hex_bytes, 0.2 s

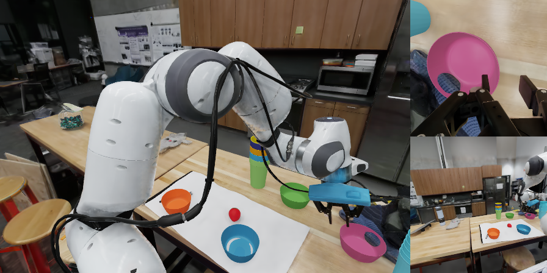R 394 553 503, 22 97 -12, -83 25 49, 41. Camera 647, -2 43 90, 100 4 0

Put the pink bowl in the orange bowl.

8007FF80E80080080086F
